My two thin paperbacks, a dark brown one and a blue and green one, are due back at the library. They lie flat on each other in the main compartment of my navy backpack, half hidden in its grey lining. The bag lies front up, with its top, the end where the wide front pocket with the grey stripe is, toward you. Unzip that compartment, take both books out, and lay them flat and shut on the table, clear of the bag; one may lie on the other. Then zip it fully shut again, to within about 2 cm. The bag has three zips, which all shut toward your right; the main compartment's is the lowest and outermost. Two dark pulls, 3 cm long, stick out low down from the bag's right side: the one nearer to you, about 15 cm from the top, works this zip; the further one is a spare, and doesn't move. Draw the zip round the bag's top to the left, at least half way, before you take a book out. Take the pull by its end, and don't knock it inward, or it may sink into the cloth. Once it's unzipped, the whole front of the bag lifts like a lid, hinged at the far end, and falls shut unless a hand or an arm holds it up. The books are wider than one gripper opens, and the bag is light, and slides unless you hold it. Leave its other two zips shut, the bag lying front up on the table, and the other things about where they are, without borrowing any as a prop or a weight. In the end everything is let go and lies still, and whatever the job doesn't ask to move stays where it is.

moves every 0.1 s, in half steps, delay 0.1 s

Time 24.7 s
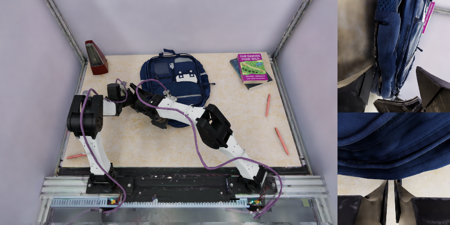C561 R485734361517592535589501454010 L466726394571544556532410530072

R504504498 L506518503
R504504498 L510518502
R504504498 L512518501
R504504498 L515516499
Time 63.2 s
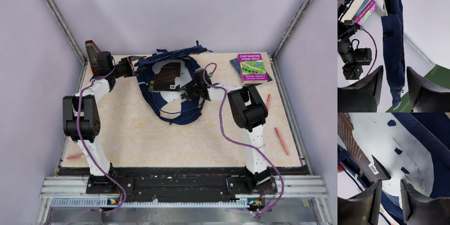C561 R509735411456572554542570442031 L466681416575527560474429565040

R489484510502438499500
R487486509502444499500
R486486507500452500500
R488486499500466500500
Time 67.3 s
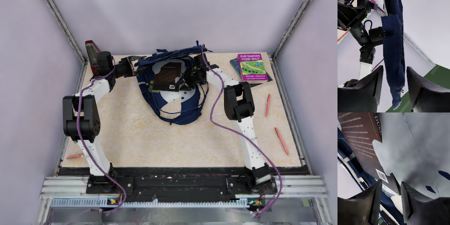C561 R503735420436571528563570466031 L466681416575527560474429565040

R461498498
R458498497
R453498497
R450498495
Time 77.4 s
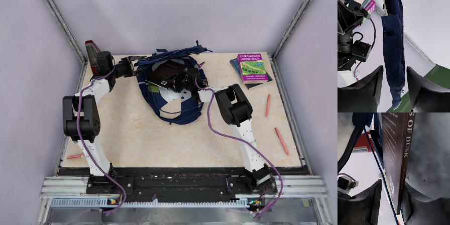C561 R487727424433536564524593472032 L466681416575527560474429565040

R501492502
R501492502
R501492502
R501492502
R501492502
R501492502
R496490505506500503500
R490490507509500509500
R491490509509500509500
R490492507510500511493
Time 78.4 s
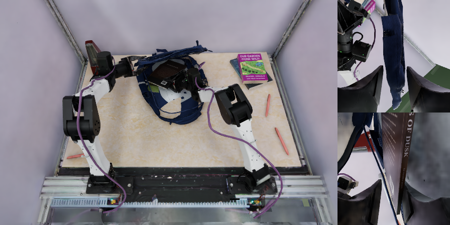C561 R487726424432536564523593473032 L466681416575527560474429565040

R492498506509500509493
R494504505508500507488
R495512503507500505492
R496520502507500505488
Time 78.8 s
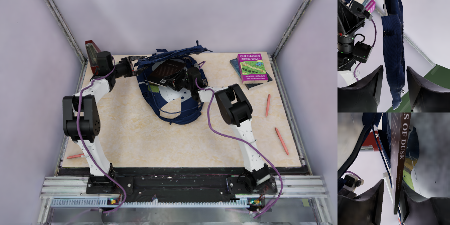C561 R486723425431531566520595477022 L466681416575527560474429565040

R497524499505500504492
R499526498502500504490
R501520497502502504494
R501516497503502505488
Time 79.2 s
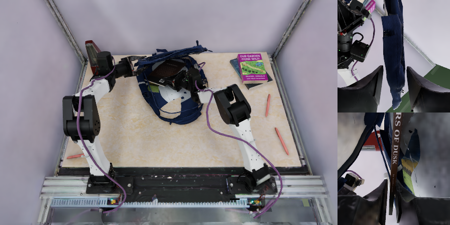C561 R486724425430527566518596479010 L466681416575527560474429565040

R501516497505502504491
R500510500504500503492
R498500501504500500493
R498500501504500500493
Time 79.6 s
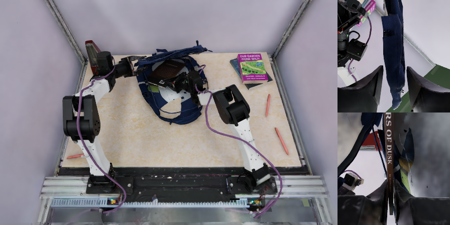C561 R486726425430526567515597479008 L466681416575527560474429565040

hold
R507496483
R514496461505500502493
R522492443505502502493
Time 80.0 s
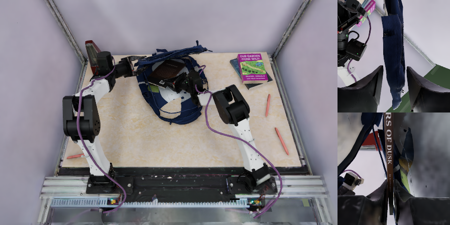C561 R486727424430524567514597480008 L466681416575527560474429565040

R524488433503502501493
R527480430500504500493
R526474428500506500493
R531456425504512503493
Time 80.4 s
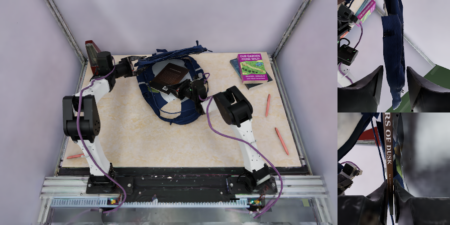C561 R491728414430521569513598483008 L466681416575527560473429565040

R535446425504516503493
R528444449505516504493
R534436457505518506493
R543428462509522509493
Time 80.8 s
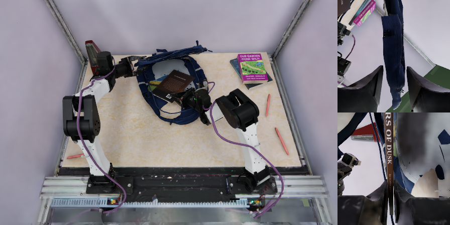C561 R496727401434523571514597481008 L466681416575527560473429565040

R541428467509520509493
R551422473511528508493
R558416481514534509493
R567420476511536508493
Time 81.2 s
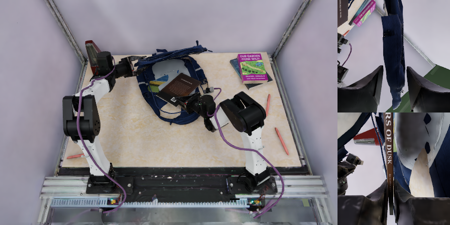C561 R504725394441525577513597479008 L466681416575527560473429565040

R575420479511540508493
R581422483511542508493
R581430483510542506493
R587438484507542505493
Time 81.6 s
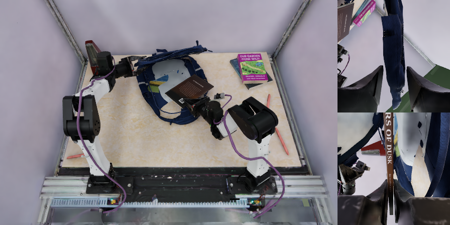C561 R515719388455524586510597478008 L466681416575527560473429565040

R591446484507544505493
R589454485505542504493
R596464486503544505493
R601470490502544504493
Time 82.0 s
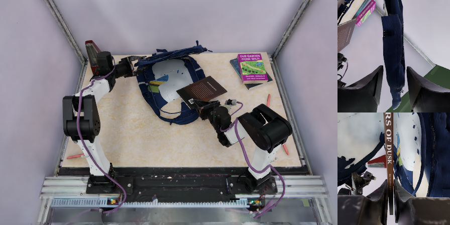C561 R527714383470523593506597478008 L466681416575527560473429565040

R603478489499544503493
R609486488498544501493
R608490487496546500493
R603496485494542501493
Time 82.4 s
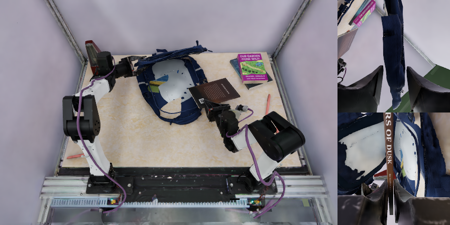C561 R540711380487521597501598479008 L466681416575527560473429565040

R578500489493534499493
R569504489493530499493
R561510491492526497493
R561512486492524497493
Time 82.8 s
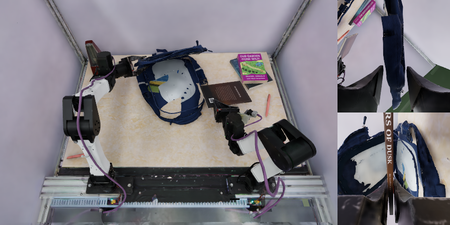C561 R550709379500522598497598478008 L466681416575527560473429565040

R555510489493522499493
R549508490495520498493
R541506492495518498493
R538508491495516498493
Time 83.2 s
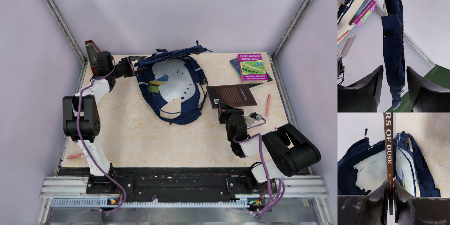C561 R555709377507523597495597477008 L466681416575527560473429565040

R538506491495516498493
R538506491495516498493
R537508492495516498493
R530508493495512498493
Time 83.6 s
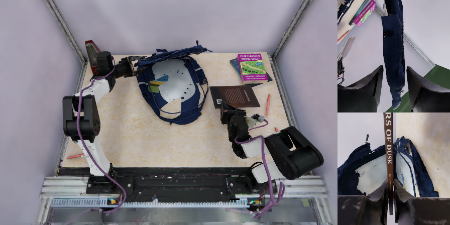C561 R558709376511523597494597478008 L466681416575527560473429565040

R524510494495510498493
R520510494495508498493
R518508495495508498493
R516508496495508498493
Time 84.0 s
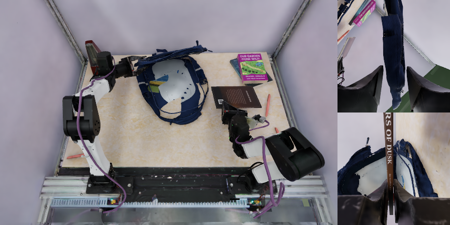C561 R560709376513523596494597477008 L466681416575527560473429565040

R516508496495508498493
R514506497495508498493
R512506496497506499493
R508504498
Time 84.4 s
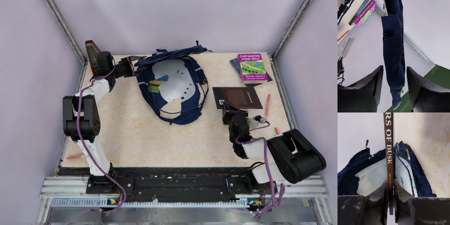C561 R561710376515525596494597476008 L466681416575527560473429565040

R503502501
R500502500
hold
hold
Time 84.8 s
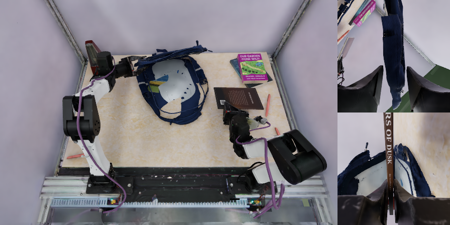C561 R562710375517525595494597475008 L466681416575527560473429565040

hold
R517520493491498500493
R537540485483498502493
R546556480475498504493
R538564478473494505493
R509564486477490508493
R491566491477488508493
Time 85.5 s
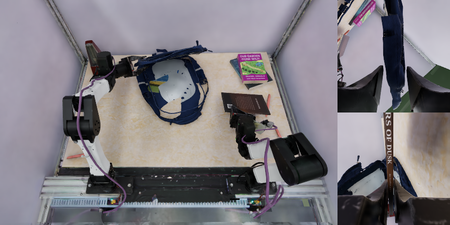C561 R572717373522535591492594466008 L466681416575527560473429565040

R481566494479488507509
R481550499484490508500
R484532504489492508514
R486534503484494508510
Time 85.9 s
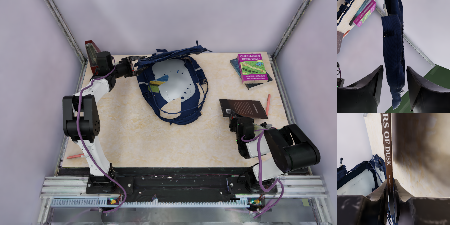C561 R571727371519545588492589456009 L466681416575527560473429565040

R488530504484496508519
R488530506484496508511
R487528493481496507511
R486526478479496507500
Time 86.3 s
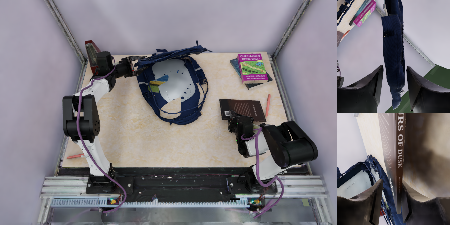C561 R571730371517550585490587451029 L466681416575527560473429565040

R484520465479496507500
R481512460481496507500
R481516451479496507500
R481526442475494504500
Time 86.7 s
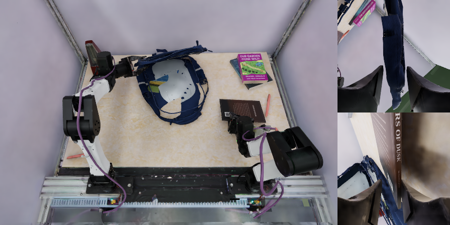C561 R571730368516554582488584447031 L466681416575527560473429565040

R487534441472496503500
R490534446474498502500
R493534452476498501500
R492532455478498500500
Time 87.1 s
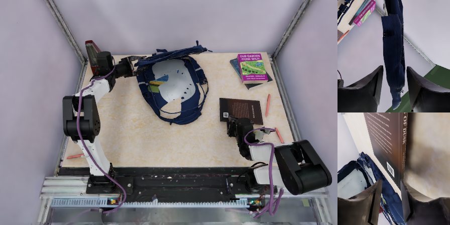C561 R569730364514559580486581443031 L466681416575527560473429565040

R497534454477498499500
R496534453477498499500
R498534454476498497500
R499532460480498497500
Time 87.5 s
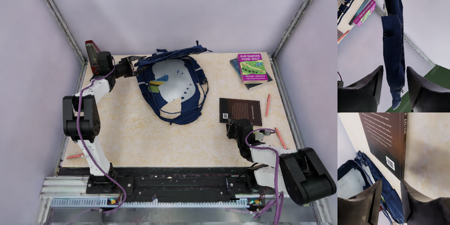C561 R568730361513562578485579440031 L466681416575527560473429565040

R502534465482498496500
R503532471484500495500
R502530474485498497500
R501526477487498496500
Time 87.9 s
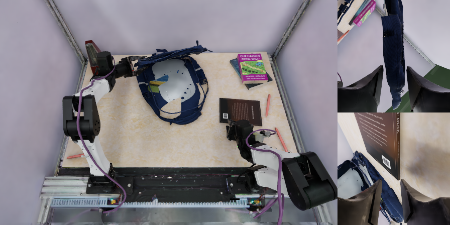C561 R567731359513564576485577438031 L466681416575527560473429565040

R501524479487498496500
R500522482487498498500
R499516485492498497500
R500510491
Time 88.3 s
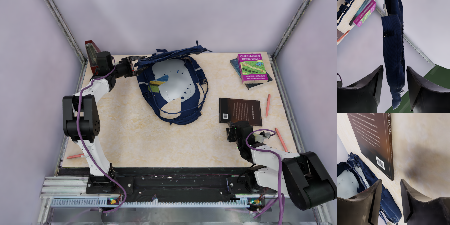C561 R568733357513567573486574435031 L466681416575527560473429565040

R498504496
hold
hold
hold
